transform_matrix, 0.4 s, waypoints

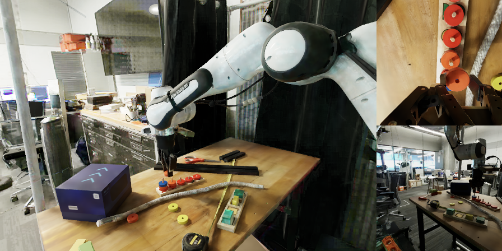R 705 25 89, 1 -3 -100, -98 22 -2, 36. Camera 93 461 471, 71 -65 -25, -68 -73 -5
matrix: -0.218 -0.976 0.014 0.705 -0.976 0.217 -0.027 0.025 0.023 -0.019 -1.000 0.089; gripper: 0.036

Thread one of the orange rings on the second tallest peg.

matrix: -0.228 -0.974 -0.001 0.710 -0.974 0.228 -0.001 0.027 0.001 0.001 -1.000 0.082; gripper: 0.000
